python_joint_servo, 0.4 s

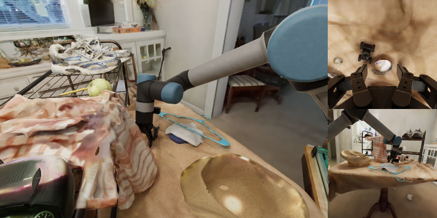R joints -186 -44 74 -115 -73 71, 740 136 28, -6 30 -95, -97 -22 -1, 54. Camera 381 525 523, 45 -72 -52, -85 -52 -2
arm.servo_j([-3.238, -0.762, 1.293, -2.008, -1.270, 1.234])
arm.gripper.move(0.054)

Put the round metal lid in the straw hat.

arm.servo_j([-3.236, -0.742, 1.251, -1.944, -1.279, 1.052])
